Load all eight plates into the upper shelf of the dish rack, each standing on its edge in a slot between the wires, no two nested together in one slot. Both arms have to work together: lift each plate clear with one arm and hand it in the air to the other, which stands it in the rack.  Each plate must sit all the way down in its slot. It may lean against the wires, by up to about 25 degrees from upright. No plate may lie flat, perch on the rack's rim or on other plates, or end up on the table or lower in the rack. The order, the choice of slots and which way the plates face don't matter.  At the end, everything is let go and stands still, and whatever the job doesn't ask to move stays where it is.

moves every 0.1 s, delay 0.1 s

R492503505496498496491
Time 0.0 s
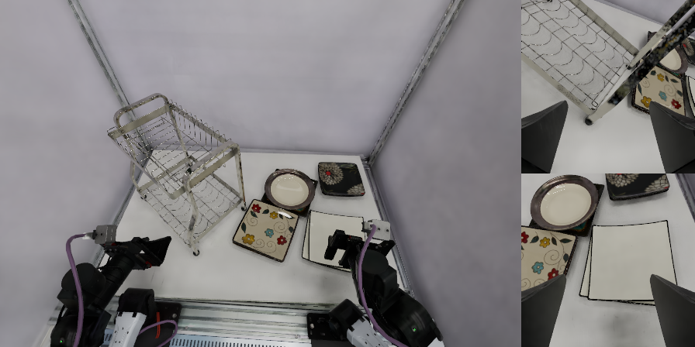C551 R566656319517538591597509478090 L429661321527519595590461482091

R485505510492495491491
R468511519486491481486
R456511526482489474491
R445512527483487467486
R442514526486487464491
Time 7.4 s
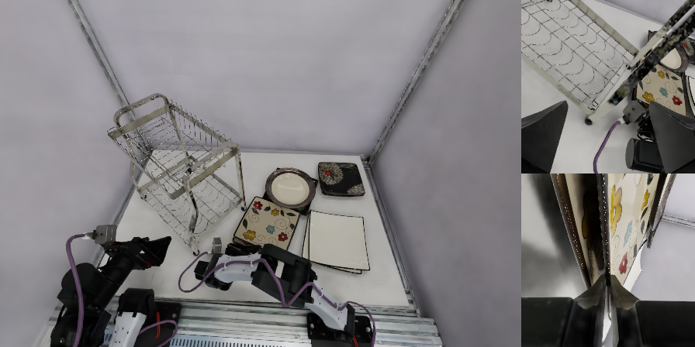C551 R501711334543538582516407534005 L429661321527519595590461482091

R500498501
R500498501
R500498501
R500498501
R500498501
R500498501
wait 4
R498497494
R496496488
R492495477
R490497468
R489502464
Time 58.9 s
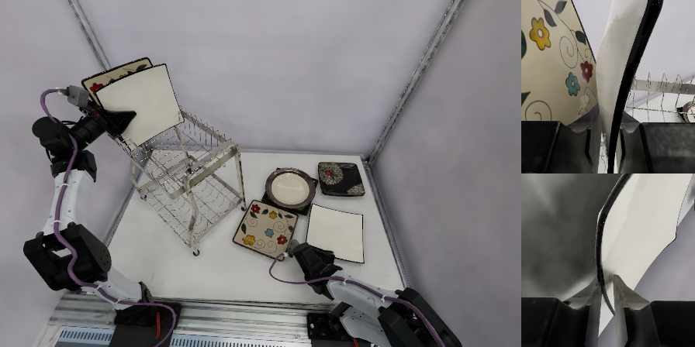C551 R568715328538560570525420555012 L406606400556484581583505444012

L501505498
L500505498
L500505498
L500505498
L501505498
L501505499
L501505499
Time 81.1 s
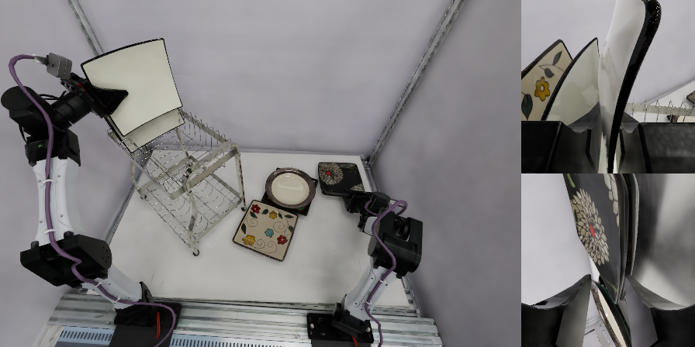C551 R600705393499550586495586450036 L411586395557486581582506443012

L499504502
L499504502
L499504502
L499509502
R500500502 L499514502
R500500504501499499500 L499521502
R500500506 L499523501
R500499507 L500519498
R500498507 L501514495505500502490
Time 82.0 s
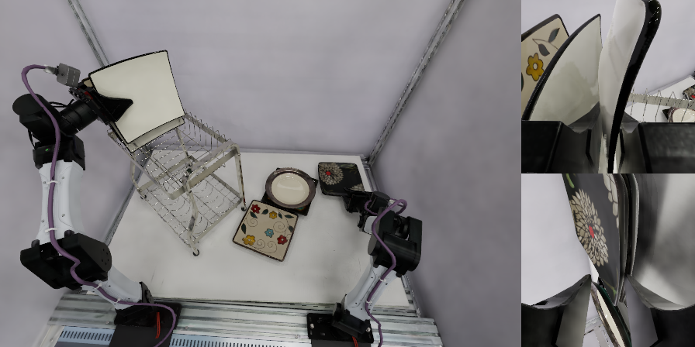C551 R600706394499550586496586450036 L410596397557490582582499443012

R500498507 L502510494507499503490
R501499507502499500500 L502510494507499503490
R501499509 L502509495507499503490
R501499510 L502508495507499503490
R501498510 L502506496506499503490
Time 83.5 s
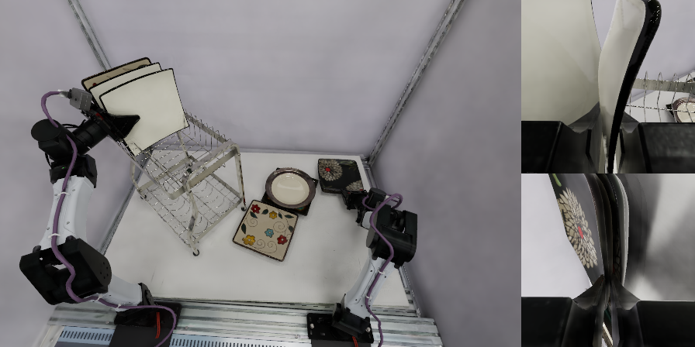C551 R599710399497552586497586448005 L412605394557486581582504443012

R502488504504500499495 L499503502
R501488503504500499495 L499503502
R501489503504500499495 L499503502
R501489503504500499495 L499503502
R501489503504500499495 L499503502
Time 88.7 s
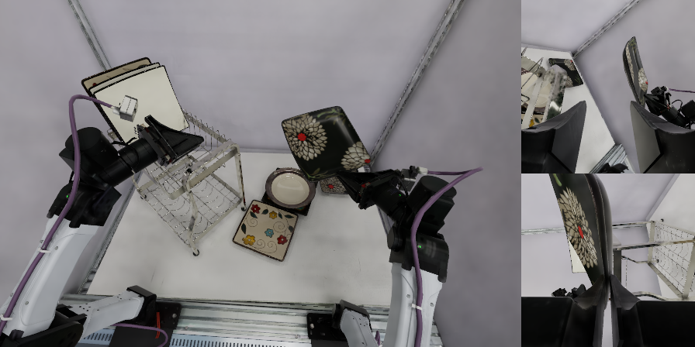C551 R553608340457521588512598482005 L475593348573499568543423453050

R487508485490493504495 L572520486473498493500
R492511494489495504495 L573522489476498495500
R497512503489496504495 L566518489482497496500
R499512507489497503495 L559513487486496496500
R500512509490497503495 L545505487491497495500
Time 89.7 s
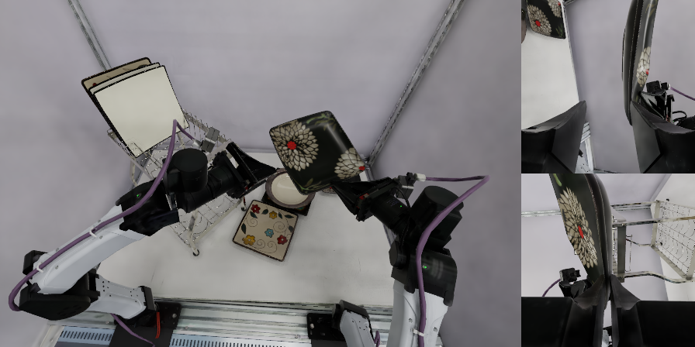C551 R549607334451523584511597479005 L511607335571522567545413481050

R501506503495499501495 L510491495498503495500
R500503501 L510491495498503495500
R499498497 L510492495498503495500
R499496497 L510492495498503495500
R499496497 L509493495499504496500
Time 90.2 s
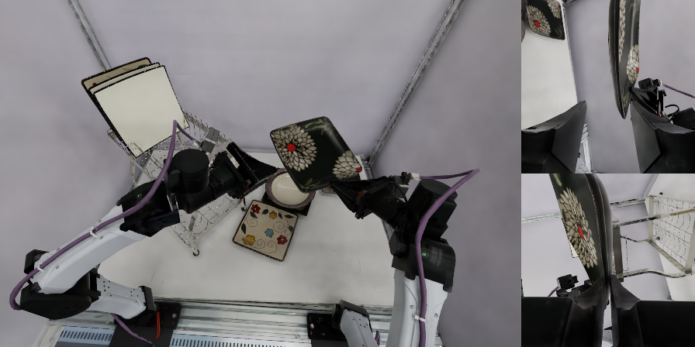C551 R549610336450528582509596473005 L512606335571521567543412482050

R499497498 L506495496499503497500
R500498499 L504495496500503497500
L503495497500502497500
L502496497
L502496498
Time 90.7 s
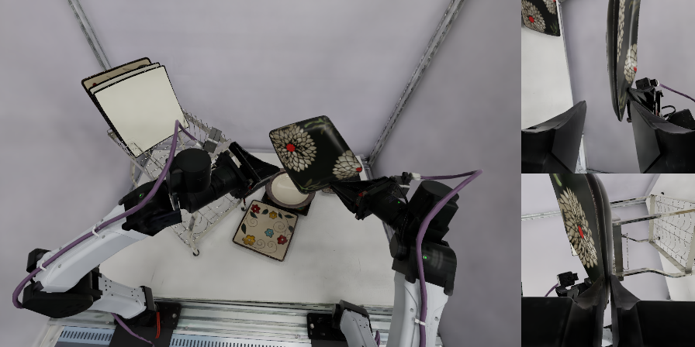C551 R549610335450527582510596474005 L513605334573521566541410483050

L501497499
hold
hold
hold
hold
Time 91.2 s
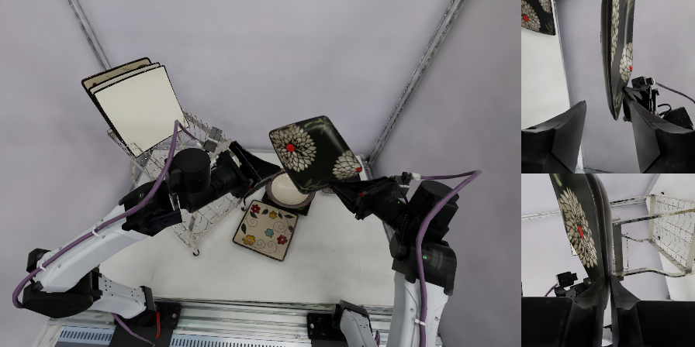C551 R549610335450527582510596474005 L514604334573519565540410482050

hold
L499502500
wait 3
L499502501
hold
L499502500
hold
L506503510497502501500
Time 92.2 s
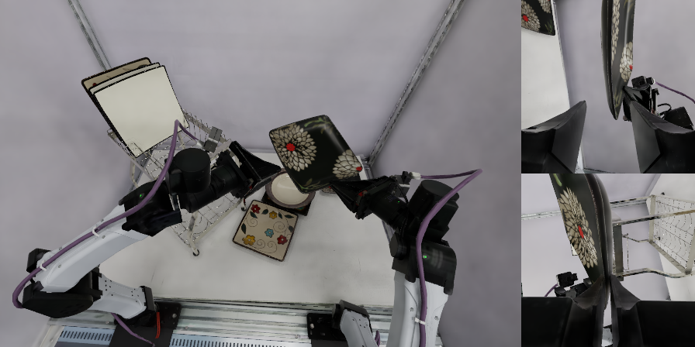C551 R549609335450527582510596475005 L514605334573519565540410482050

L513504520493504501500
L526506529493504501500
L535513537494503502500
L540521536495502503500
L540520535496502502500
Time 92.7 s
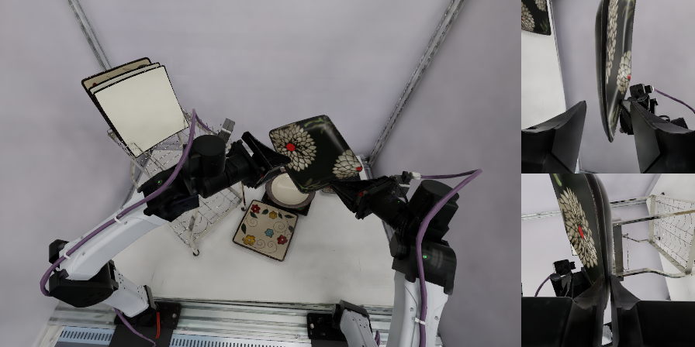C551 R549609335450527582510596475005 L525609344575524562541410485050

L531510531
L522502527
L511496517
L505492511
L501492508500499498460
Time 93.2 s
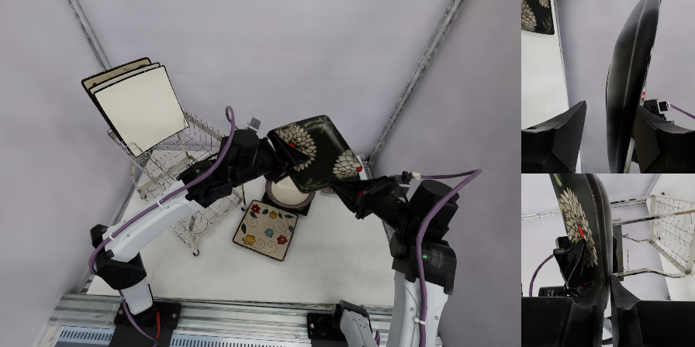C551 R549609335450527582510596475005 L533612350575525561542410486044

L500493507500499498460
L500496507500499499461
L500501507499499500485
L500501507500499500486
L500502507500499501486
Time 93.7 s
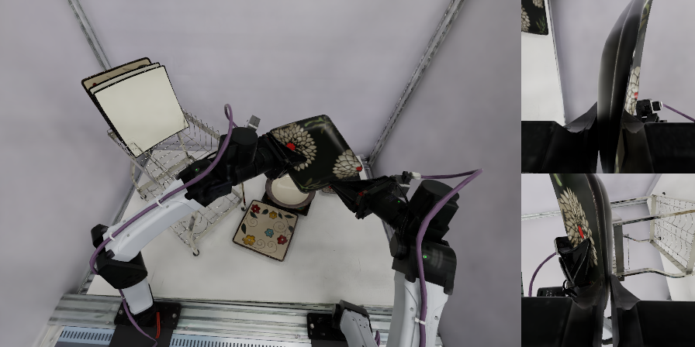C551 R549609335450526582509596475005 L534610350576524560539409486015

L499502506
L498501504
R504500492500499499531 L496486502502499499490
R508500486500499499531 L495472501504499496490
R520502487499500499527 L485467508507498496490
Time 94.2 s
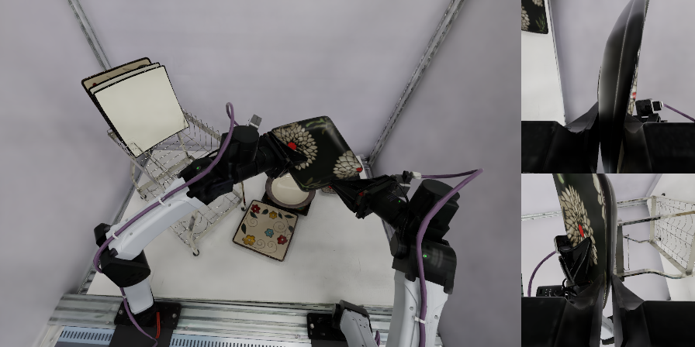C551 R550608335449524583511597478033 L534613351575529559543411488014

R531509492495503501500 L476452512512498492490
R537525516490505503500 L455433520519497490490
R539542537485505505500 L441415527525497487490
R541557556483506507500 L429404525529497487490
R545565565483509506500 L422394518533498487490
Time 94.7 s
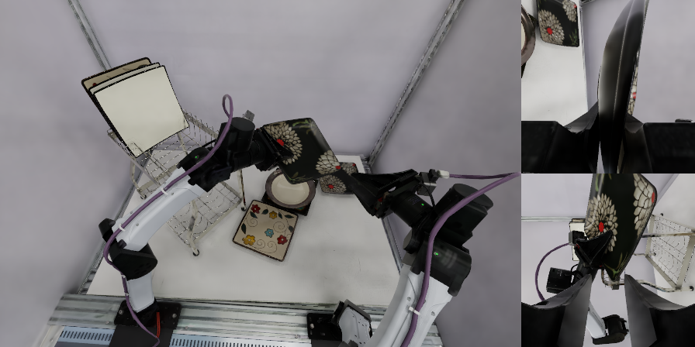C551 R563609339455523586514597482035 L522619368567535565554417489014

R545570565484512504500 L419386506538500488490
R544569562486514502500 L420383496541502490490
R541569557488516501500 L421388491543502493490
R541573556488517502500 L422398491544502497490
R540580553488517502500 L423411489543501501490
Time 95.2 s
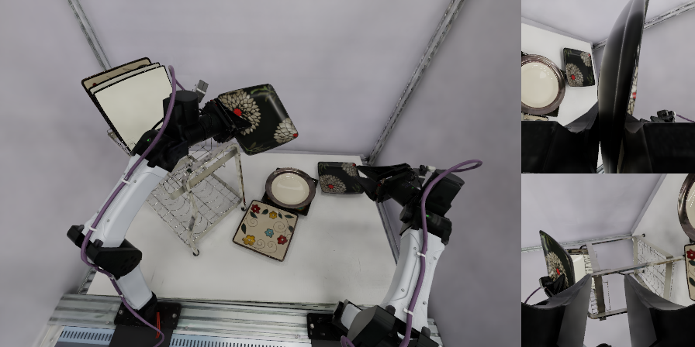C551 R579631362463530588511595472035 L490602382561520576558423474014

R539584551487518502500 L424420488543500505490
R535588545488518502500 L425425483544499510490
R533589541488518501500 L426425477545499513490
R529593534489519501500 L427425470547498517490
R528594530489520501500 L428425464548498520490
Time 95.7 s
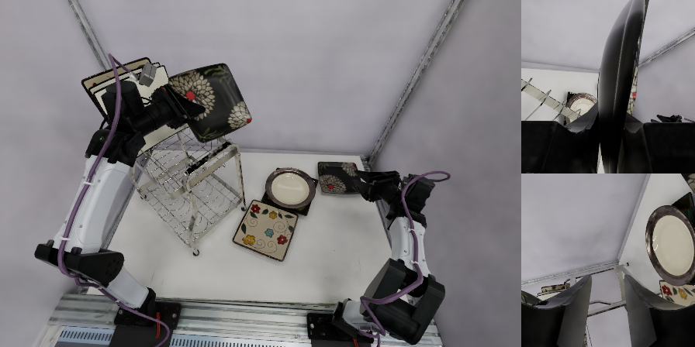C551 R591662379476537590507593464035 L453597391551509586573443462014

R525598522489520501500 L431428457548497525490
R523598516489521500500 L434431453547496529490
R520596509490521500500 L443437451544496531490
R517593504490521500500 L452443450541496532490
R514575507491517500500 L470451460535499527490
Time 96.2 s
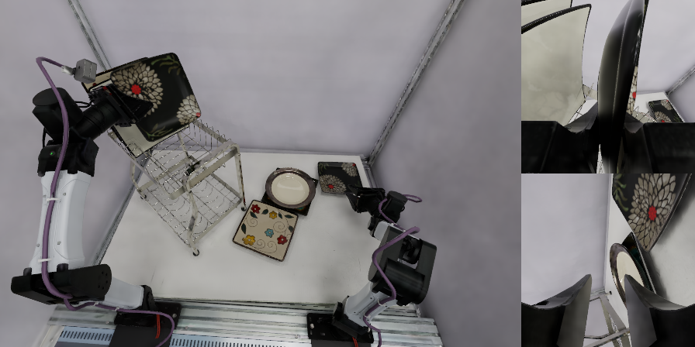C551 R596692384489543590502590457035 L422591387541497591588474460014

R512560512492514500500 L484459470530502522490
R510541514493510501500 L498463479525504515490
R508532514493508501500 L504467483521505511490
R508524512493506502500 L508465482519504509490
R508521509492506502500 L509463482518502508490
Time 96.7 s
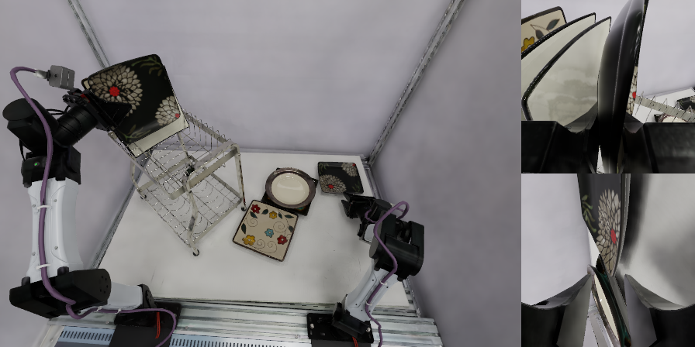C551 R598704389495543590502590457035 L415589385544491590589490456014

R506522503491506503500 L509464483517501507490
R504523499490506503500 L508466483516501506490
R504524497489506503500 L508467484515500505490
R504524496489506503500 L508467484515500505490
R504524496489506504500 L507469484514500505490
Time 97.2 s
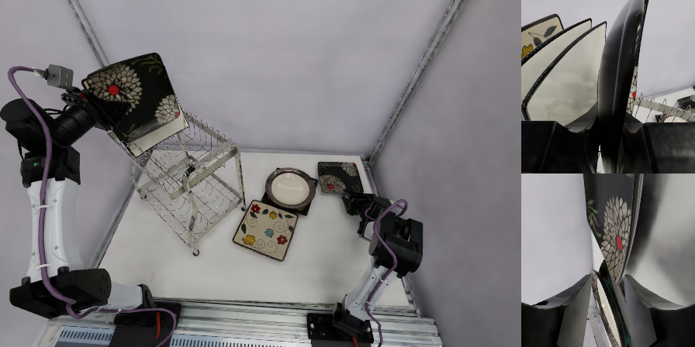C551 R598703390495542591502591458035 L415588384545489589589493455014

R504524496489506504500 L507472485513500504490
R503524496490505504500 L506476487511500504490
R502522495490504503500 L504483493508500503490
R501518494492503503500 L501492499504500501490
R500512495494501502500 L499501505
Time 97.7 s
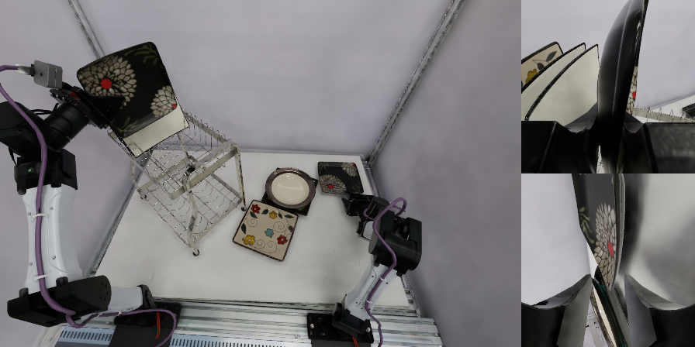C551 R599708390499547588498588453035 L417579379545479587589503454014

R499506497497500502500 L497505507
R498503498 L497507507497499499490
L497507507497499499490
L497507507497499498490
L496506506497499498490
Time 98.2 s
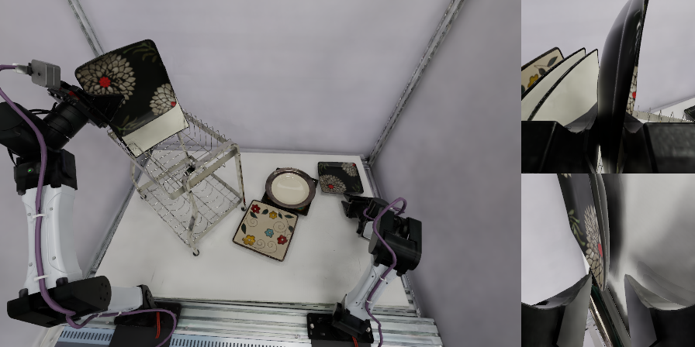C551 R599710389499550587496586450035 L417579379545479587589504454014

L497505505
L498504503
L499502501
hold
hold
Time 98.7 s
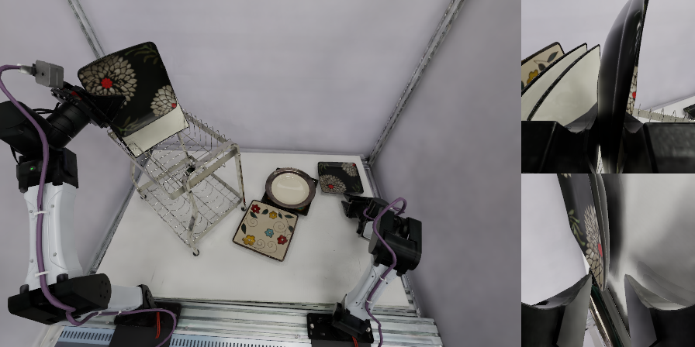C551 R599710389499550587496586450035 L416580381545481587589502455014

hold
L500498499
L500498499
L501498498
L501498498
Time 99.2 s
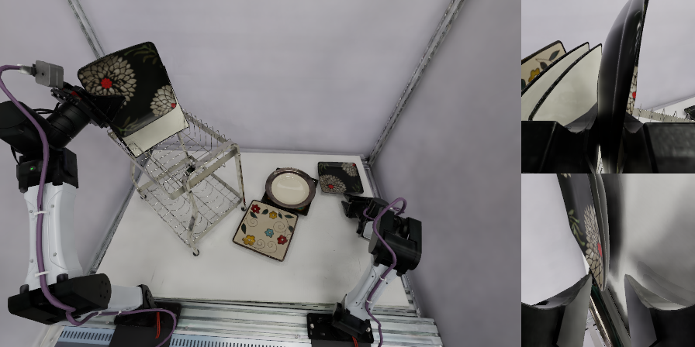C551 R599710389499550587496586450035 L416581381544481588589501455014

R500500505 L505501503501501501490
R501501510 L509505508500502502490
R501501514 L513509513500503503490
R501500517 L513512517499503504490
R499499516 L510515520499502505490
R499500515 L509516521499501505490
R500502514 L505517515499500504490
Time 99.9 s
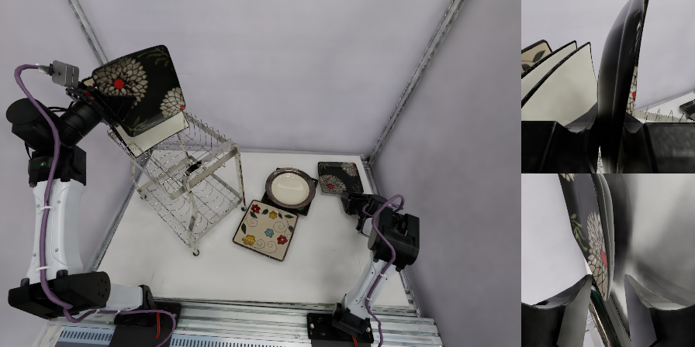C551 R600710395498548587497587452035 L422585386549484586587502451014

R500503513 L502518508500500504490
R500504513 L499519503501500503490
R500505512497502501500 L499517501502500503490
R500506512497502501500 L500504496504500503490
R501506512497503500500 L502489491508500504490
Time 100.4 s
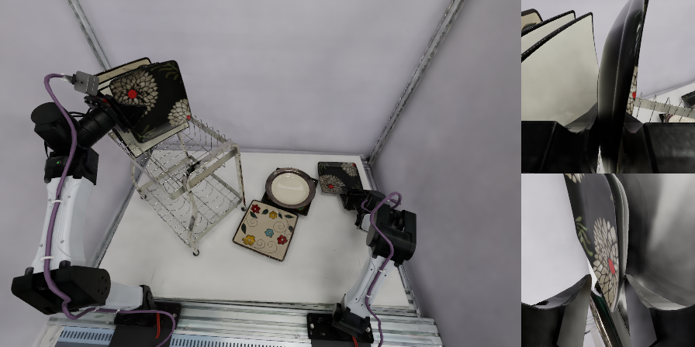C551 R599710400496548588497588452035 L422596391548491587588497452014

R502506512497503500500 L503480488510501504490
R502504513497503500500 L504480487510501504490
R502502510498502500500 L504481487509501504490
R502501507498502499500 L504482487509502504490
R502500503 L504484488508501504490
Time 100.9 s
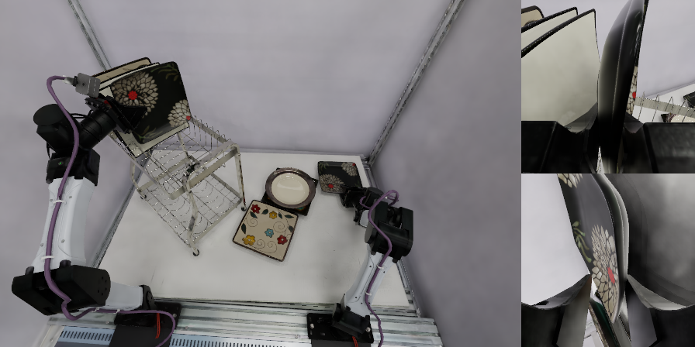C551 R599712403496549587496587451035 L422594390547488587588500452014

R502499502 L504488492506502503490
R502499502 L504495496503502502490
R502499502 L502503501
R501499502 L500508504497501500490
R501499501 L500509505496501499490
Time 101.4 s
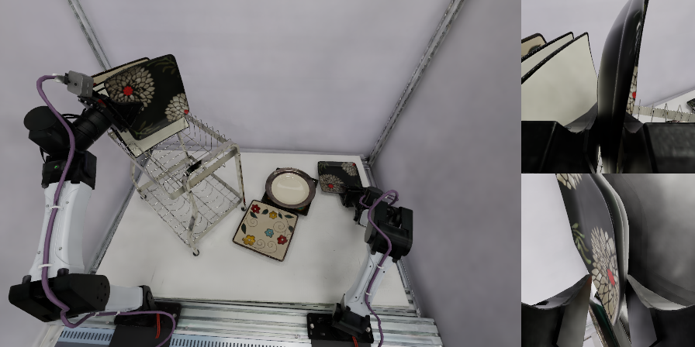C551 R600712404498550587496587450035 L423589386549482585587507451014

L499508505497500499490
L499508505497500499490
L498508505497500499490
R500498500 L498507505497500499490
R500498500 L498507505497500499490
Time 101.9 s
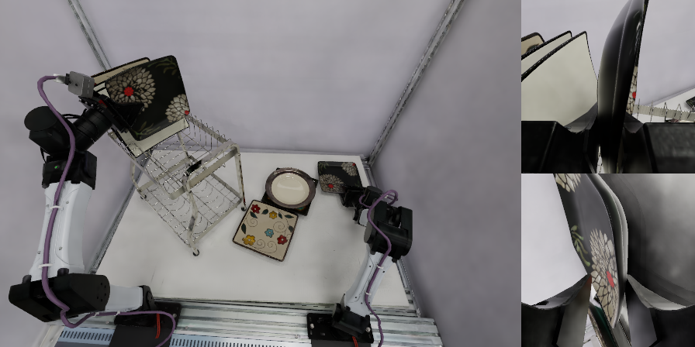C551 R600713404499551586496586449035 L423589386549483585587507451014

R500497500 L499507504497500499490
R500497500 L499506504
R500498500 L500503502
R500498500
R500498500
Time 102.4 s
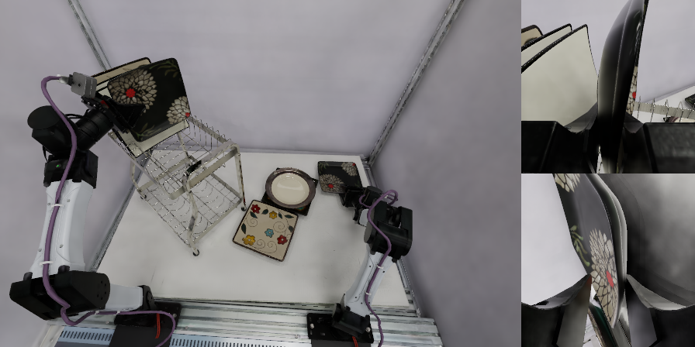C551 R600713404499551586496586449035 L423591388549485586587505451014

R500498500 L500497499
R500498500 L499497499
R500498500 L500497499
R500498500 L500497499
R500498500 L500497499
R500498500 L500497499
R500498500 L500497499
R500498500501500500464 L500503499
R500498500501500500464 L499508499
R500497501501500500476 L499516499
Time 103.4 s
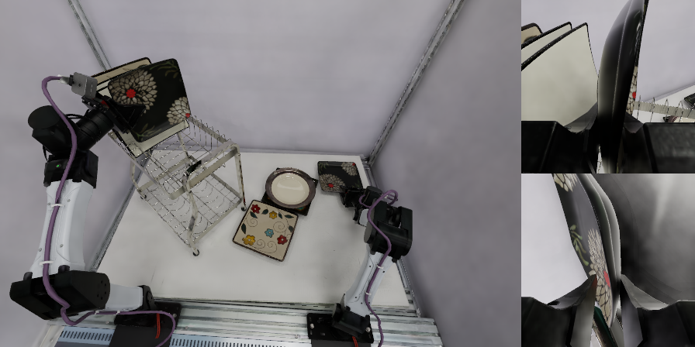C551 R600714403498553585496585447006 L423592388549486586587504451014

R502493503503500499494 L500521498
R501490504505500499494 L501519494503500501490
R501490504505500499494 L502511490506500502490
R501490504505500499494 L504503486509500502490
R501490504504500500494 L503500486510499503490
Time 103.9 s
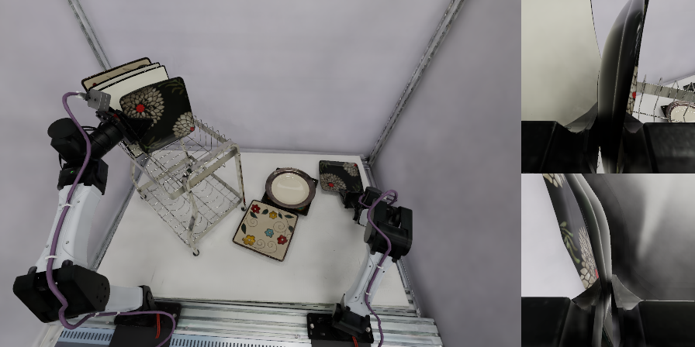C551 R600715403499554584496584446006 L422608390550491586587499450014

R501491504504500500494 L503500487509499502490
R501491504504500500494 L503500488509499502490
R501491504504500499494 L502499490508499502490
R501492503504500499494 L501502491506499502490
R500494502 L500503493504499501490
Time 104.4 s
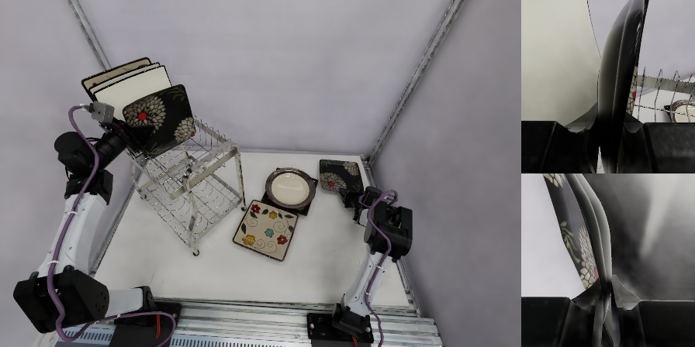C551 R600713404499552585496585448006 L423610388550487586587503450014

R500496501 L500504494503499501490
L501503495
L501503496
L500503497
L499503497
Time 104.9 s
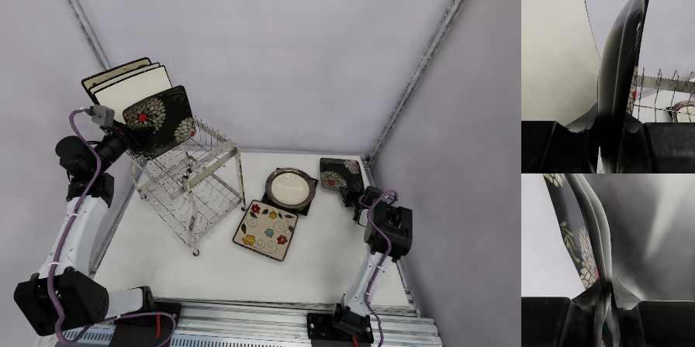C551 R600713404499551586496586449006 L423610387550485585587505450014

L499503497
L500503497
L500503497
L500502498
L500503499
L500503500
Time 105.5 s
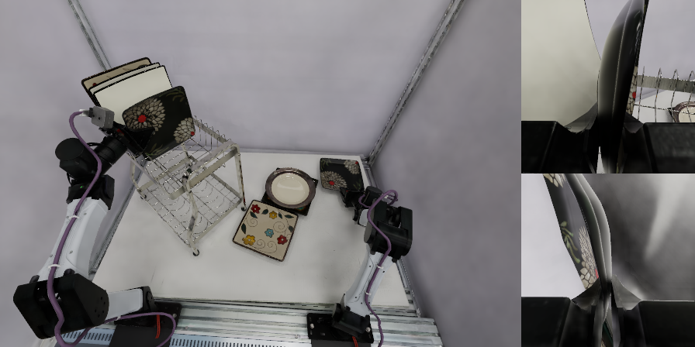C551 R600713404499551586496586449006 L423610387549484586587506451014

L500503500
L500503500
L500503500
L500503501
L500503501
L500503501
L500503501
L500503501
L500503501
L500503501
L500503501
L500502500
L500503501
L500503500
L500502500
R500495497499500500494 L500502501499500500514
R500490495498500500494 L500502500499501500513
R500480490497500500494 L500502500499500500512
R501471487496500500494 L500503501
R501459486494500500494 L498503493
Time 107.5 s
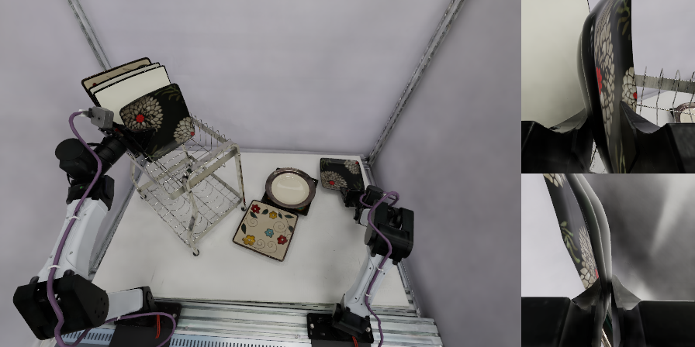C551 R599708402499552585496585448006 L422610387548484586588505453026

R500452486493499500494 L494504486
R491448486494496501494 L488506473
R485444488495494501494 L483507462
R474439489499491502494 L482507455500504499500
R465434488502489503494 L485507452500506499500
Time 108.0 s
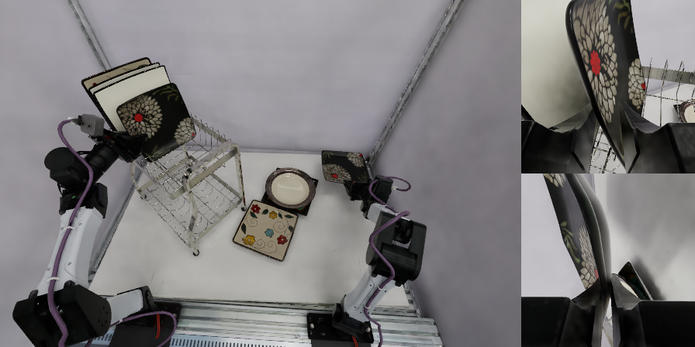C551 R596687397497554584496584446006 L415612378544484588590506456026

R457432484505486504494 L496505451497507496500
R449431482506484504494 L506505451492507493500
R447432477507483505494 L530499455486509486524
R448432474507483505494 L547495460481509480524
R451434469507483505494 L561491472473511470517
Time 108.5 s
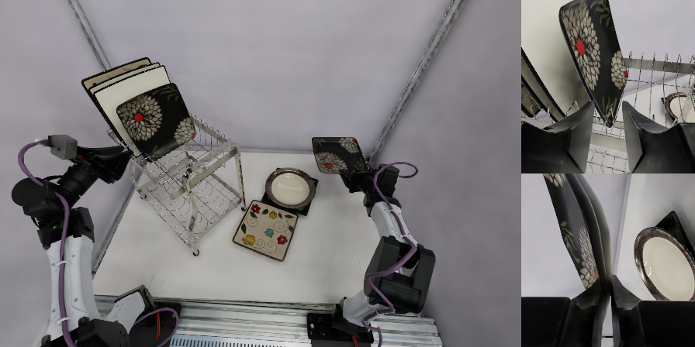C551 R578659388480545587503589455006 L422606355551483585586500449049

R452436466506484505494 L566484482468510462500
R453439461505484505494 L562484489462507458500
R453443457505484506494 L556491492456503458500
R454447453504483506494 L551501498453499463500
R455450450504483506494 L549506503454497468500
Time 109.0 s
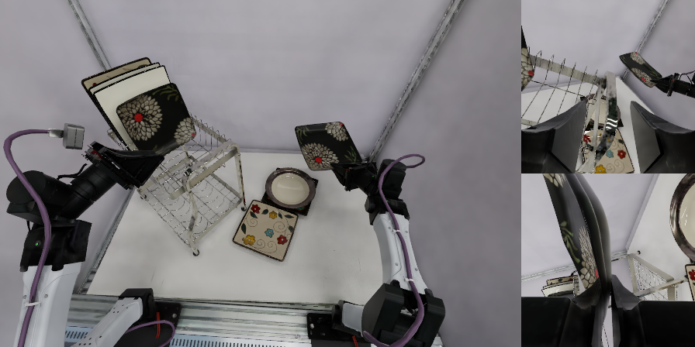C551 R561635372464533587507594467006 L453592339564487576562451439050

R457454447503483505494 L551518511456494475500
R458457444503483505494 L554524515458492481500
R460461440502483505494 L560524510465490487500
R462464438501483505494 L562519505471489490500
R467471442500484504494 L563517495478489493500
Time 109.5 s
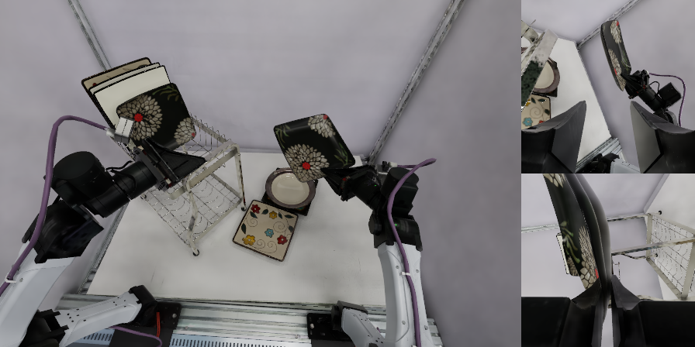C551 R546619350448522582509597479006 L479598335568508573550422463050

R471477447499486504494 L561514487482488494500
R479487461496489503494 L552508480487488494500
R485494473494491503494 L545505477490489495500
R491500488492494503494 L531505483493489496500
R495504499491497502494 L523504487495490497500
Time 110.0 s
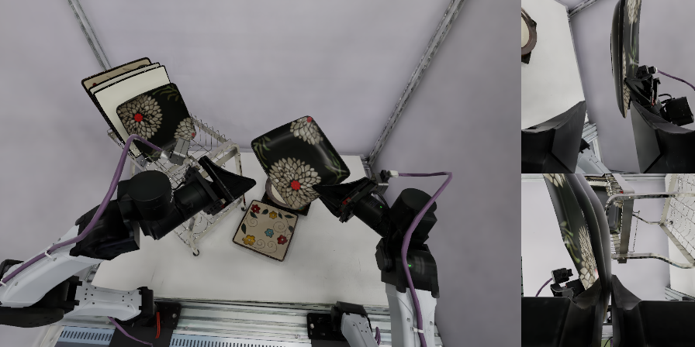C551 R536609330435515575510599489006 L502602321566518573547415477050

R498506506491499502494 L514503494496491498500
R499506510491500502494 L510502497497493499500
R500505511492500501494 L506503502498494500500
R500505512493500501494 L505504503498496500500
R500505512493500501494 L505505503499497501500
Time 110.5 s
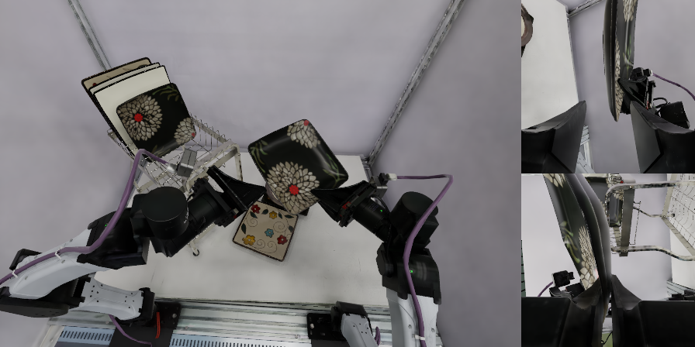C551 R536609329434516574510599488006 L504602319563517576546414481050

R500504512493500501494 L506505502
R500503511494500501494 L506505502
R501503509495501501494 L507506502
R501504506497501501494 L506505501
R501504503 L505504500
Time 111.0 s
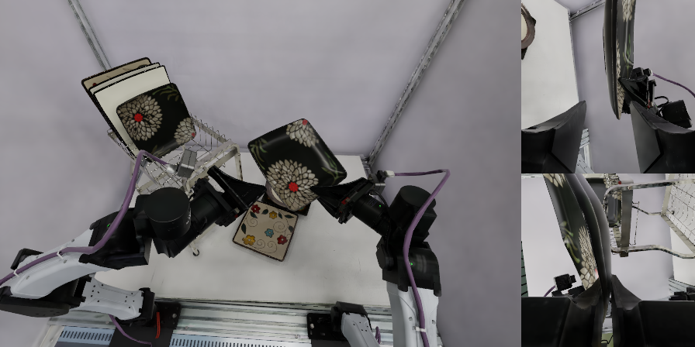C551 R536611332434519572508598481006 L505603320562518577548414482050

hold
L499498500
L498498501
hold
hold
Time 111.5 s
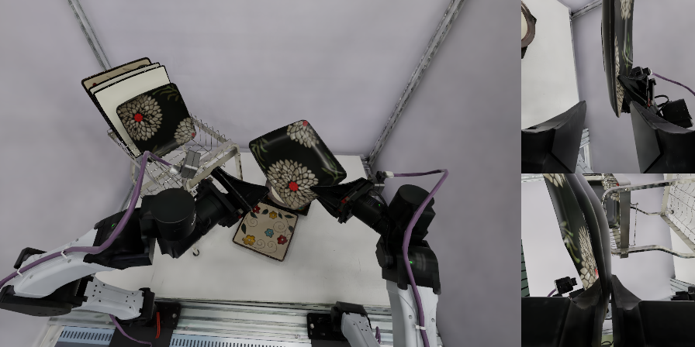C551 R536610331434519573508598482006 L506603319562518577547414482050

R501502503
R501502503
R501503503
R501502503
R501502503
R501500502
hold
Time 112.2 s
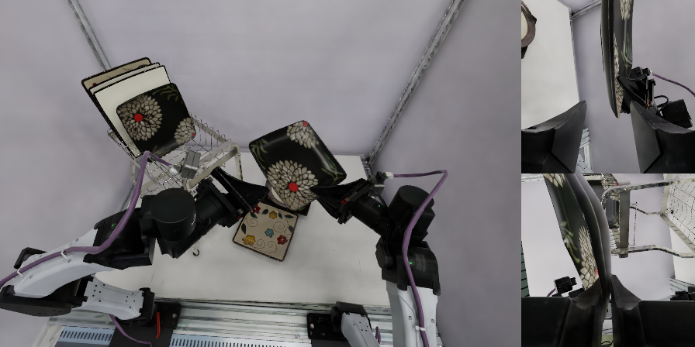C551 R536610331434519573508598482006 L506603319562518577548414482050

hold
hold
hold
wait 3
L504499512496502502500
L509498525492505503500
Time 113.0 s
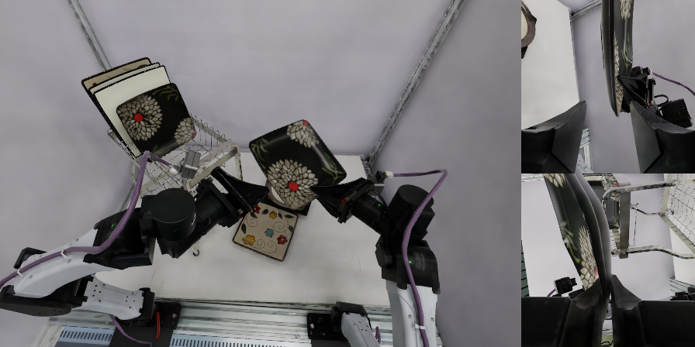C551 R536610332434519573508598482006 L505603319561519577548414482050

L519502537492504503500
L529511539494504502500
L538522535495506503500
L541520535497506501500
L534507532499504498500
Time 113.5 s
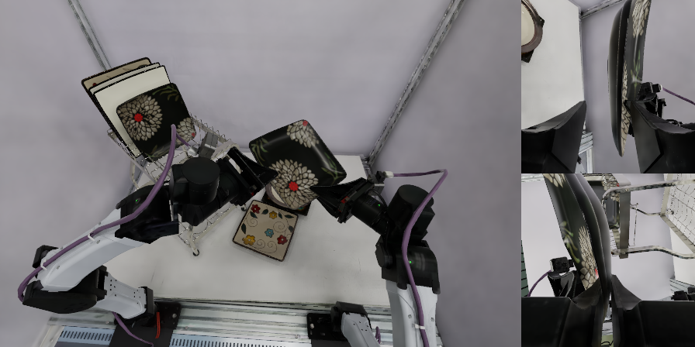C551 R536610332434519573508598482006 L514609335561529574554416489050

L527496526501503495500
L518487515503503494500
L511485511504502494500
L507486507504502495460
L505486506504501496460
